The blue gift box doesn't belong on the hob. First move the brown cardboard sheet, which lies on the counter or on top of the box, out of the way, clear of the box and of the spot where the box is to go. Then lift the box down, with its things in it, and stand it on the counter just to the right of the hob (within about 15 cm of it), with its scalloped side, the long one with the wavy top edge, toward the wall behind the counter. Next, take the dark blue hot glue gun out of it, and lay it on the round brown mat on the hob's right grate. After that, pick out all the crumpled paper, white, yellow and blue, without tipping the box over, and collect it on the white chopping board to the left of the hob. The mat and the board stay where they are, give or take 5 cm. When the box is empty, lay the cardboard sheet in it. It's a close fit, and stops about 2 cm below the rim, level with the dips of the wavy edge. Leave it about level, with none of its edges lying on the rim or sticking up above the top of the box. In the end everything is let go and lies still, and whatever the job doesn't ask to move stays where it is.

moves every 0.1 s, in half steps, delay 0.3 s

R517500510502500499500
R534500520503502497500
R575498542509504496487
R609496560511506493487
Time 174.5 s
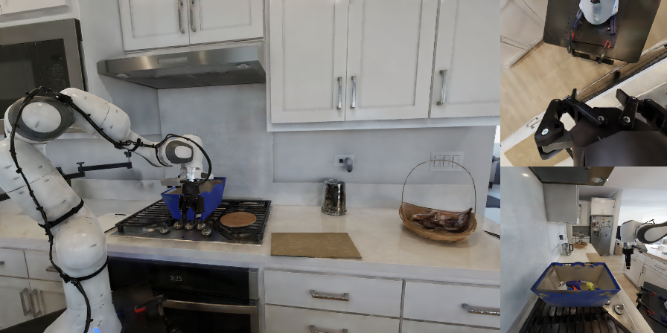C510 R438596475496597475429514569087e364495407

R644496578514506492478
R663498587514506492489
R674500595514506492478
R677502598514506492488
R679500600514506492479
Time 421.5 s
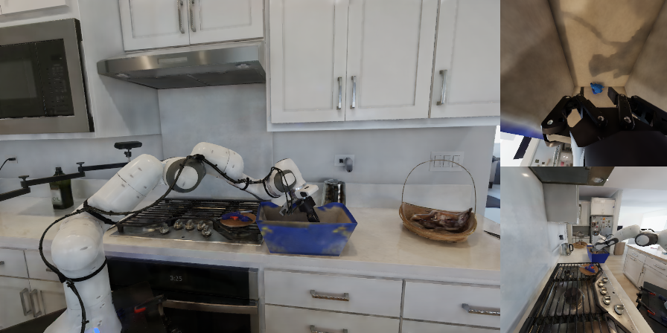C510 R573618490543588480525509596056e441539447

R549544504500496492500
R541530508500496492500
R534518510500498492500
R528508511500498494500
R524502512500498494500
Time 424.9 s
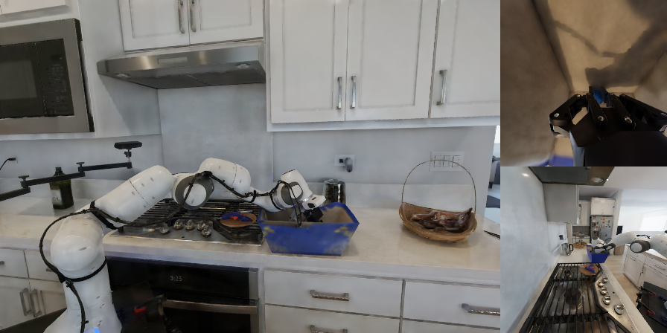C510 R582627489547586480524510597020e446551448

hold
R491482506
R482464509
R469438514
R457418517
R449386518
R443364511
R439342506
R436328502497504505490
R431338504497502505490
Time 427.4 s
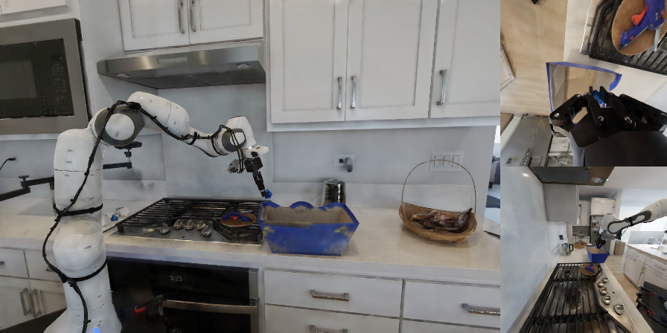C510 R509577506528596505495496600019e398498428

R314502532509454504490
R315502534506450498490
R317502536505446495490
R319504537505446495490
R320504539507444494490
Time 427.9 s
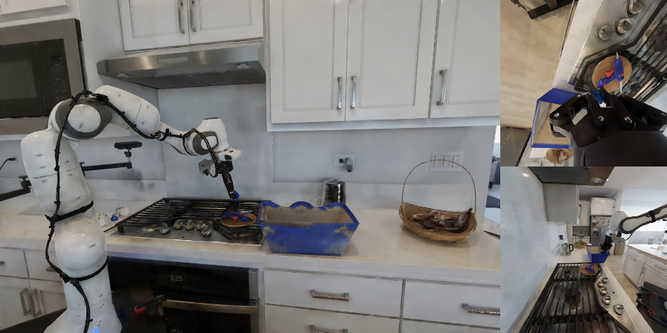C510 R473579512516597516473489596019e380494417

R322502538507444494490
R322502540506444492490
R323502542506444492490
R323502542507444494490
R323502544505444495490
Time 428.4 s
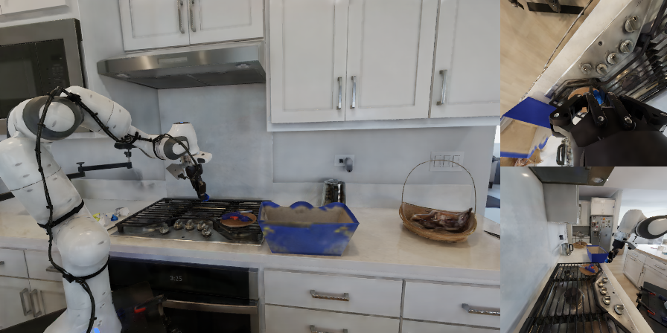C510 R438582519512597522443488581019e366494406

R323502544505442495490
R321502545505442495490
R320504545505442497490
R319504543505442497490
R319506541505446497490
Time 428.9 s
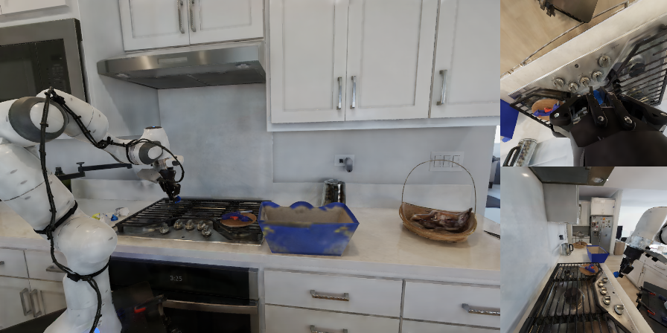C510 R404585524506596526418490557019e361496397

R317506542505450497490
R315510542505452497490
R311514543503454497490
R306516542501454498490e501488558
R303516543502454499490e502488572
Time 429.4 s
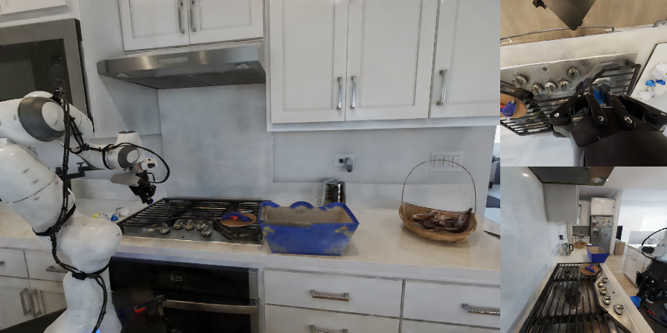C510 R371588528501596528404493527019e362497395

R299514544500454500490
R294514544501454502490
R294514544500454500490
R293516546500454500490
R302528550498456501490
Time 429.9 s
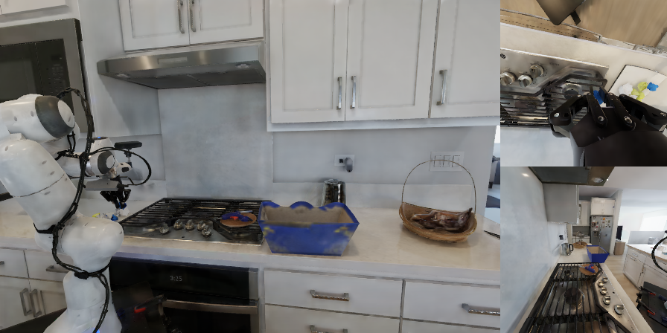C510 R338594530498596529400498500019e361496400

R311538554499458502490
R349556562498472507490
R382572570497484511490
R416584574495494514490
R437592574495500514490
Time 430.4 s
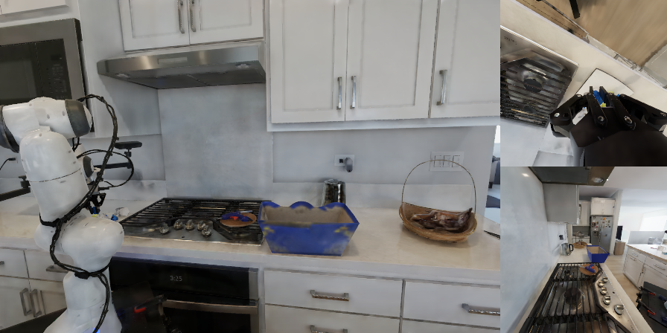C510 R306601532496596529404505471018e362495417

R448584563497502511490
R456574555497502511490
R462556543498502509490
R466544538500502506490
R470522537502502506490
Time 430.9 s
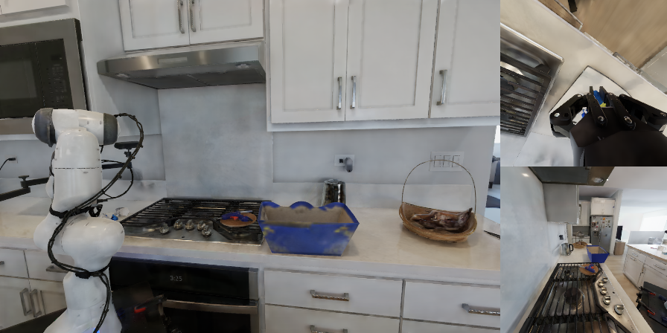C510 R298618538493596527406503466018e368499441

R474504534503504505490
R476494535503504505490
R480490532503504503490
R480490532
R481490532
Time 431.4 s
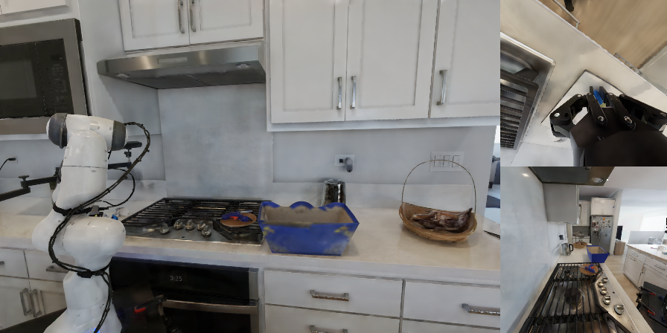C510 R296626539492596525406501466018e369503450

R482494527
R489498520
R494500510
hold
R503500497
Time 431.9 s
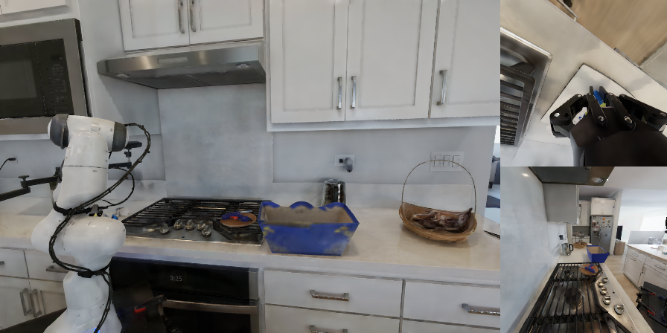C510 R293625542490596527406500467018e369504451

R505498497
R505496495
R505496497
R503496497
R503496497
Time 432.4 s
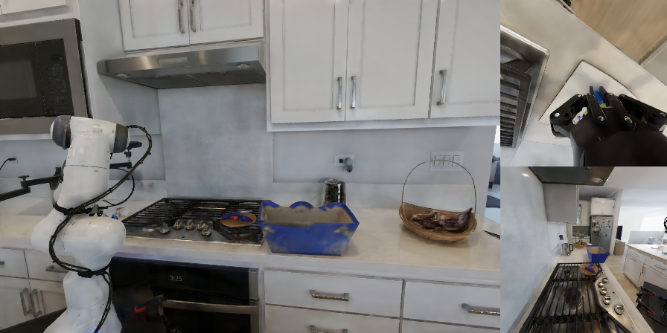C510 R292625544490596527405499467018e369505453

R503496497
R503496497
R503496497
R503498497
R503500495
R501500496
R501502496
R501502496
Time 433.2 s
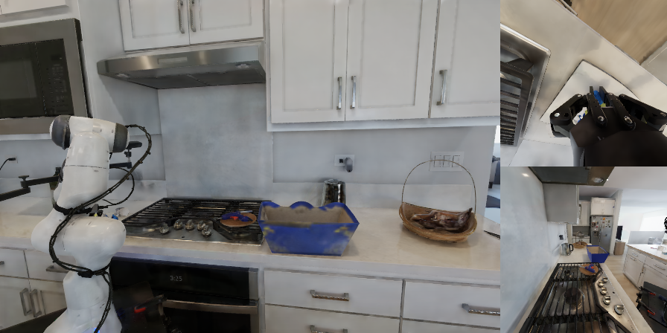C510 R293625544491596527405500467018e369504453

hold
hold
R500500500501500502492
hold
hold
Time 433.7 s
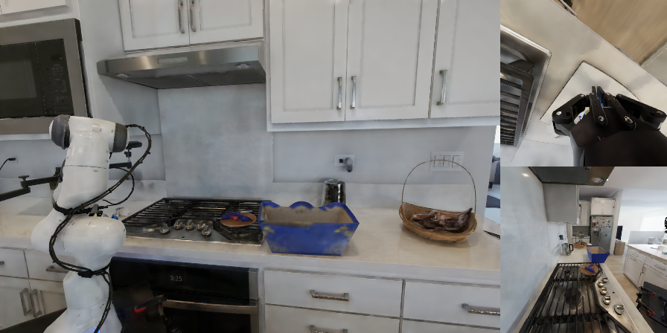C510 R293625543491596527405500467004e369504452

hold
R499478496
R502458491
R509418479
R521388470
R551384466501498496514
R579394463502502493500
R627418463502506491507
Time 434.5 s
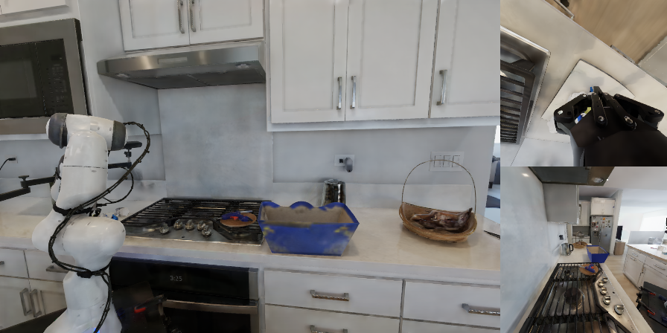C510 R292619542489596527405497469000e368502447

R662436464502512491500
R695444463504514491504
R714444465504518491507
R719444461504518493512
R714442458503518495506
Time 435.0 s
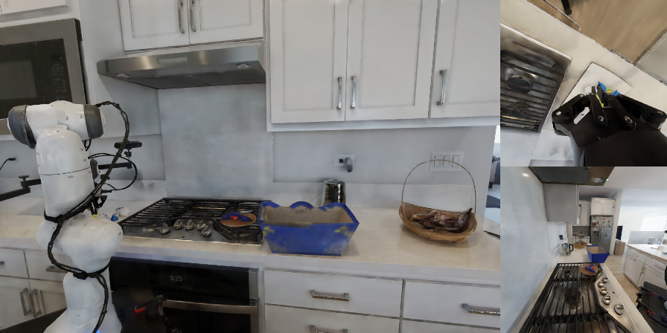C510 R308602537490596527403497474010e364495423

R707444452501516498514
R700446450499516498508
R696448444499516498513
R696450443499518498507
R694452437499520498510
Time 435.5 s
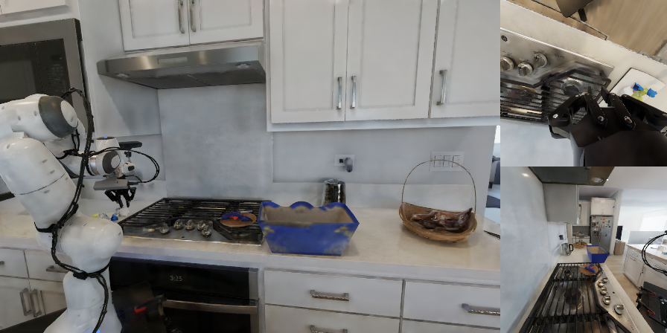C510 R349592532499596529401502490029e361496400

R695454432499522498500
R696456426497526497500
R697456422497528495500
R695458416496532493500
R694460412494532493500
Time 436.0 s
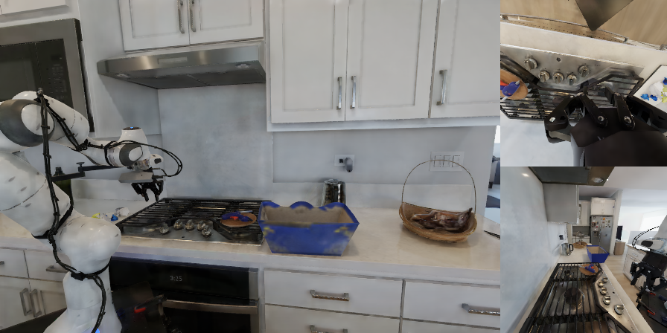C510 R387583522504595530400502508044e358499388

R690462403494534493500
R686462398493534496500
R679462385493534496500
R672462376493536496500
R660468361493536496500
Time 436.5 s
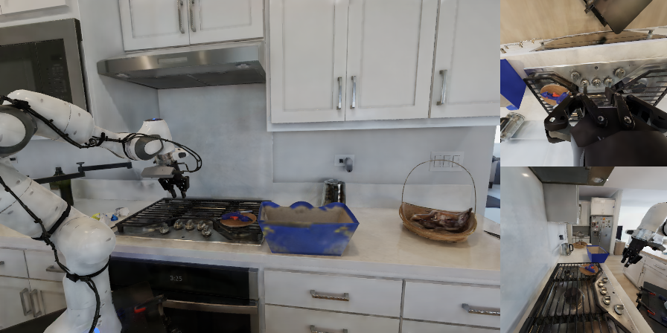C510 R424576505514595527406504532044e353502385

R650472347493536496500
R633478331491538496500
R620482320489538499500
R603486310489538499500
R589490303489538499500
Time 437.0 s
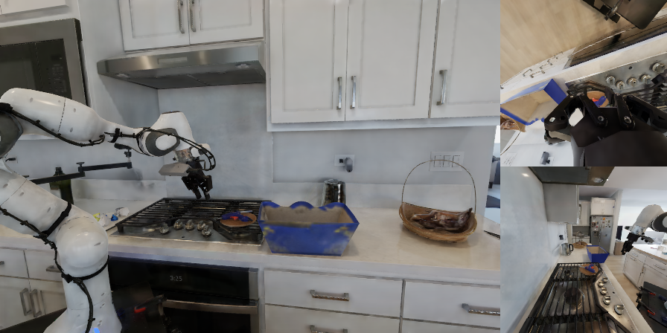C510 R454571480523595521418507557044e348503387

R575494296489538499500
R563498291490536501500
R550504288490536501500
R543510284490536501500
R532516283490536501500
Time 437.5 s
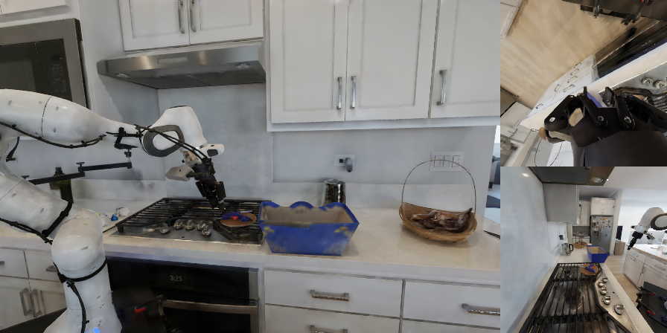C510 R472570443528595510438510578044e342504390

R524520283490534503500
R514524285488534501500
R511526288486534502500
R506530294474532505500
R501534299465530507500
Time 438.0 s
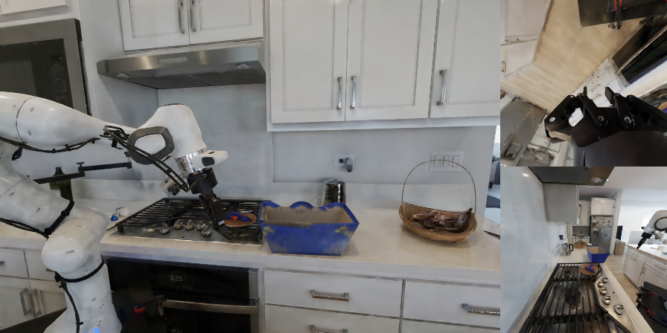C510 R477573399529596498464513592044e338505395

R496538303457528511500
R490540304454530512500
R480544307454530512500
R475546308454532514500
R465550311454532514500
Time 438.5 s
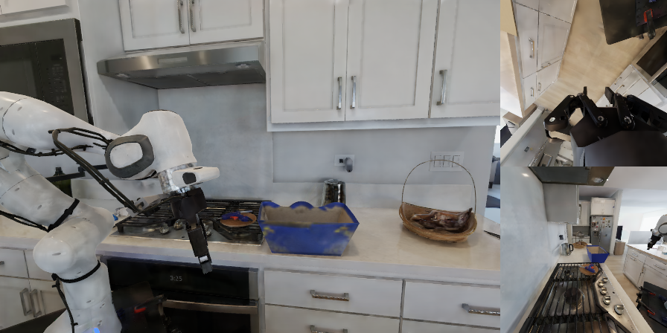C510 R473578367525594478482527595044e340503401

R460552314456530514500
R456554315456530514500
R454556318458530513500
R455556320458530513500
R458554317458528513500
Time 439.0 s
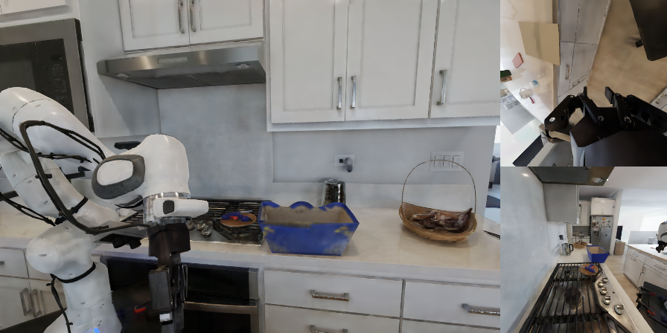C510 R464585332510585449499552585044e351498408

R468548331462524512500
R478546345468522511500
R491538378476516510500
R499530403482510509500
R509520433487504507500
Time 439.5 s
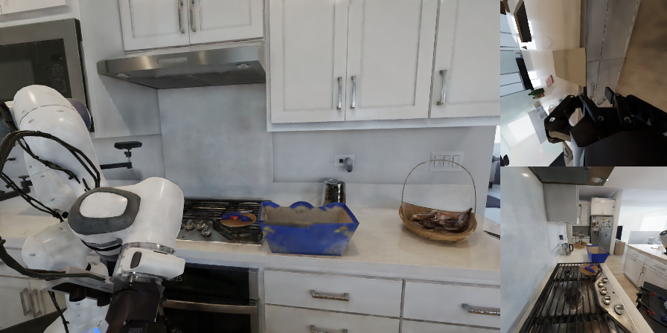C510 R451593303493569428511572569044e367494407

R513510453493500504500
R514506467495498503500
R512502474
R511504479
R509504479
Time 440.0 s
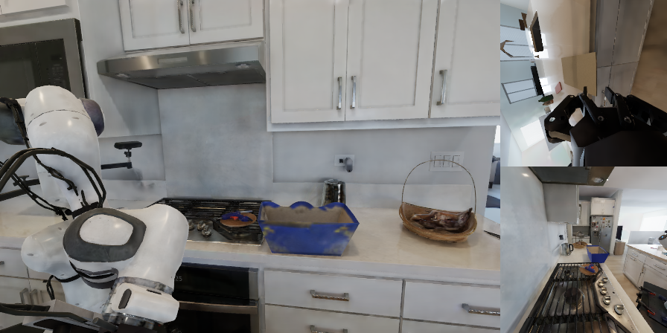C510 R449597291485563423513578561044e379494401

R510506483
R507506488
R506506492
R503502497
hold
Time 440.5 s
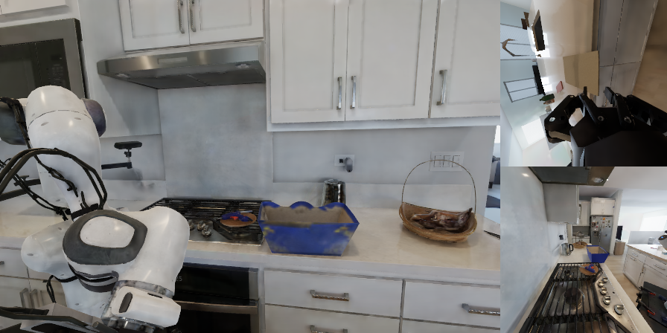C510 R449597289486561422512579560044e381494401

hold
R497498503
R497498503
R497498503
R497498503
R499498504
R499498504
R499498504
R499498504
R497498505
R497500505
R497502505
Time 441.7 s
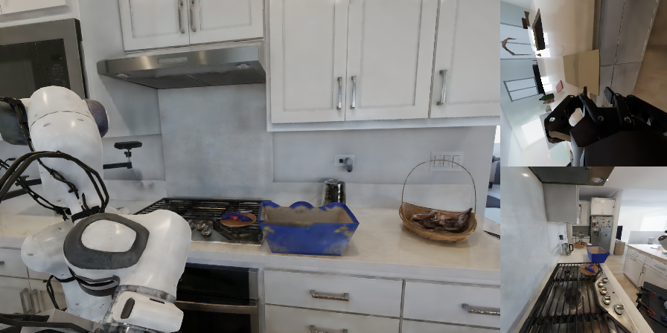C510 R450598288486561422511579560044e382495400

R497502503
hold
hold
hold
hold
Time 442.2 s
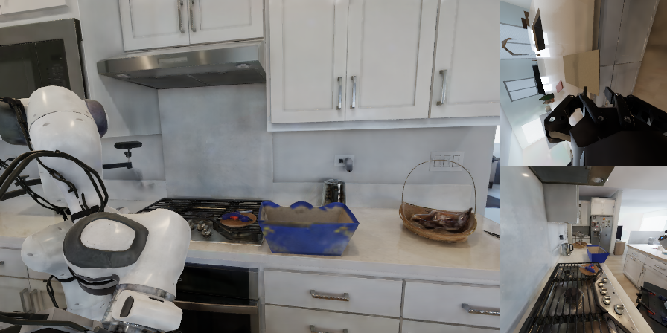C510 R450598288486561422512579560044e382495400

R498512494492500502500
R499524488484500502500
R493554475468498504500
R492582463454498508500
R491608451441498511500
R498624445433498511500
R508624442431496512500
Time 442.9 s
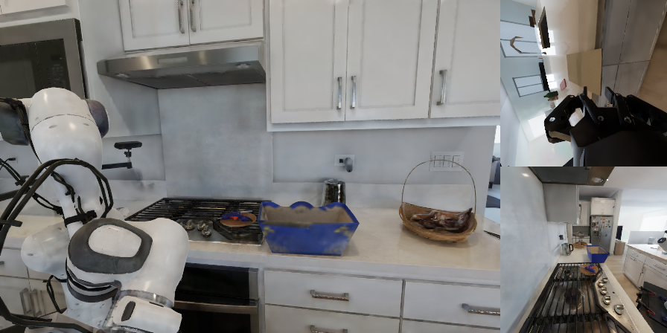C510 R449600287488553416510585552044e385496399

R516620442430492510500
R521600439442492509500
R524580434454492506500
R521554422470496504500
R515534415482498503500
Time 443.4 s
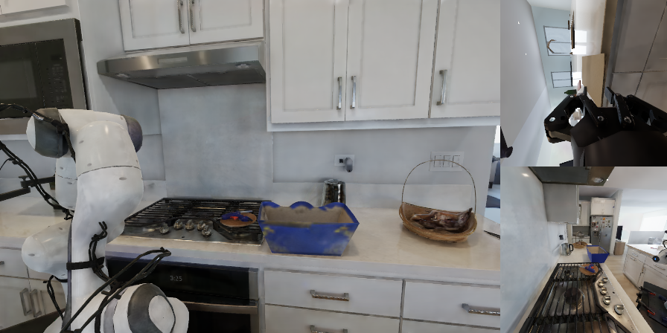C510 R444619279487517402503599517044e410505389

R509518409488500501500
R500508405492500500500
R497508416
R498514430
R502516454
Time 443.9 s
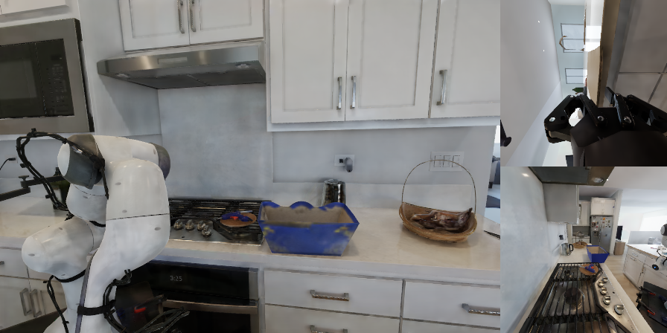C510 R445626266489500401500600500044e427519382

R507518471
R508518483
R507518488
R506516490502500501460
R506516490502500501460
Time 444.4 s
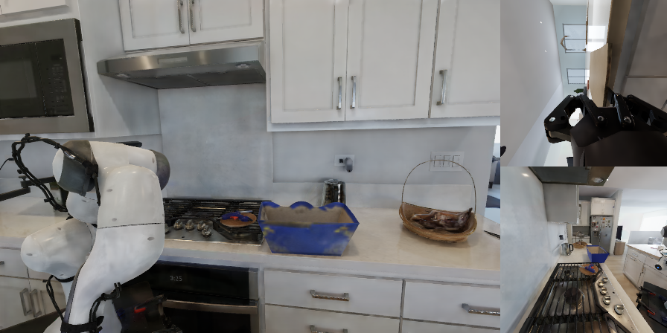C510 R444626259489499401500600499044e428522378

R504514491500500500460
R502508491500502500469
R498504494500502500480
R497500497500502500490
R496498499500502500494
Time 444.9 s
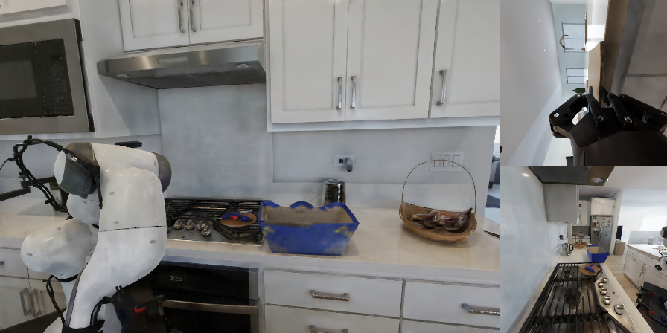C510 R445628258490500401500600500015e429523378

R496496501500502500494
R497496503500502500494
R499496502
R499496502
R499496502
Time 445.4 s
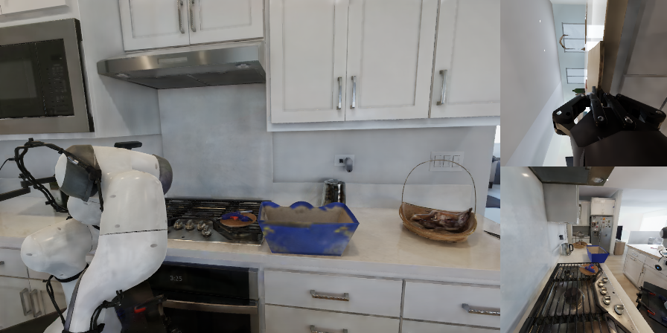C510 R445629257490500401500600500006e430524377

R499496504
R499498504
R501498504
R501496504
R501496504
R501496504
R501498504
R501498504
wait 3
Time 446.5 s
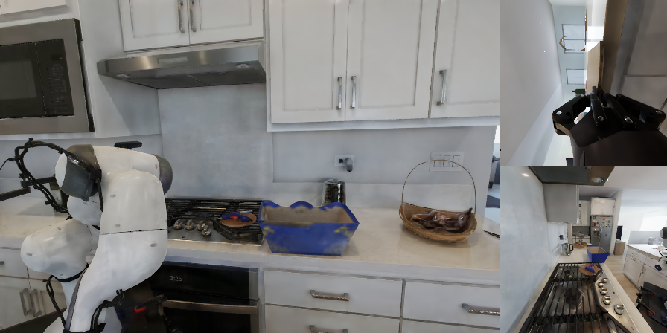C510 R445628257489500401500600500006e429524377

hold
hold
R499480511
R503462518
R512436538
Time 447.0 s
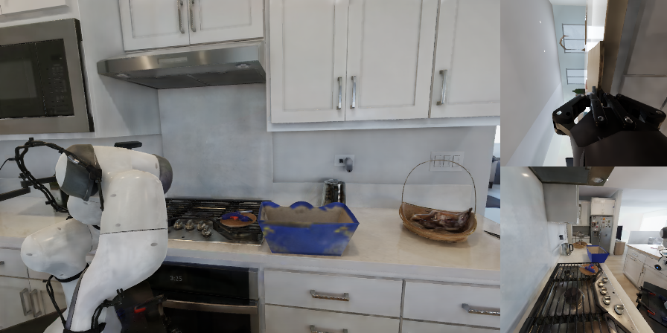C510 R445628257489500401500600500006e429524378

R519416555500498500494
R539408587500492500494
R555408614502486499494
R568412635502484499494
R576414648502482499494
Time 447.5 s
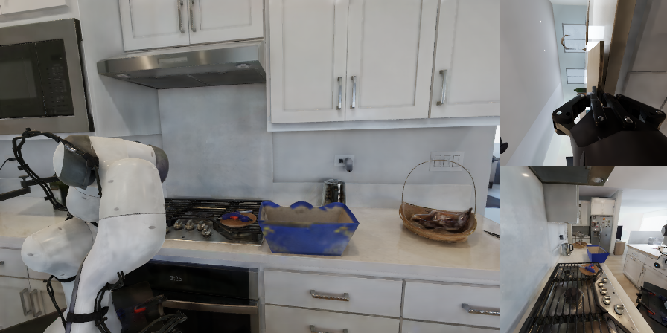C510 R449620263490501400500600501006e424517383

R581416652500482500494
R583416652500482500494
R581418650500482500494
R578420649500482500494
R573422652500482500494
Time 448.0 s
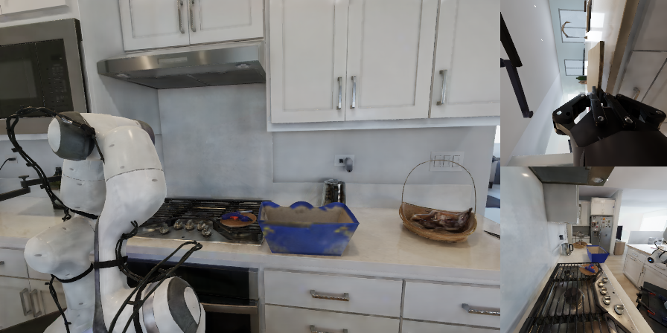C510 R464607286501504400500600504006e414505395

R569424653498482499494
R564428657498480499494
R562432659498476499494
R557436661498470499494
R553438664496466499494
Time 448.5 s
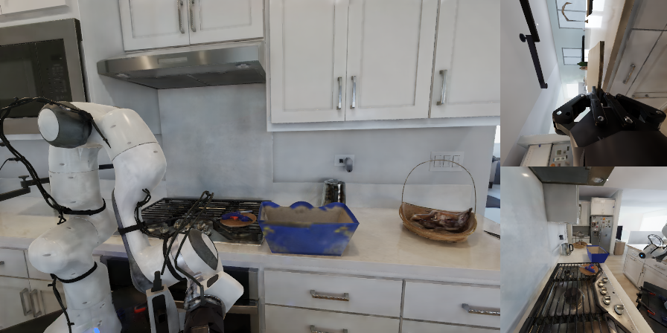C510 R481595316514506401499600506006e400498404

R547440665496464499494
R544444666495462497494
R540446669497462497494
R539450672497462497494
R535454675497462497494
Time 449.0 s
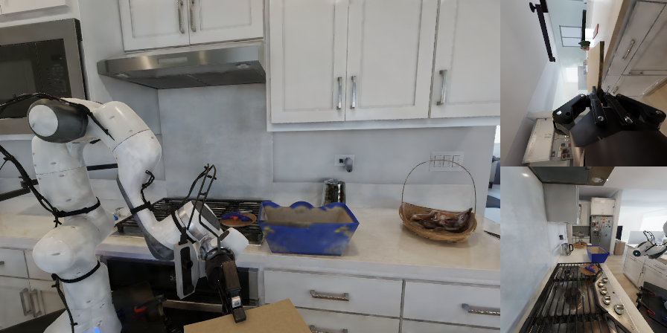C510 R494585351537507407497600506006e387494410

R536456677498462499494
R534462677499462498494
R534466677499462498494
R532470678502462499494
R531472680502462499494
